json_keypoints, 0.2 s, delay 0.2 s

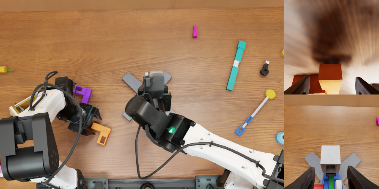R 307 0 205, 87 6 -50, 7 -100 -1, 40. L 219 202 29, -16 -45 -88, 93 -38 2, 55. Camera 21 36 913, 34 -1 -94, -2 -100 0
{"right": {"points": [202.6, -7.3, 264.7, 304.5, 30.2, 205.3, 308.5, -29.9, 204.9]}, "left": {"points": [238.1, 256.2, 134.2, 253.8, 188.4, 29.5, 184.5, 216.5, 27.7]}}

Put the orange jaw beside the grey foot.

{"right": {"points": [202.6, -7.2, 264.5, 304.4, 30.6, 205.2, 308.5, -29.9, 204.7]}, "left": {"points": [236.6, 252.2, 122.6, 249.2, 182.0, 19.0, 179.4, 209.6, 19.0]}}
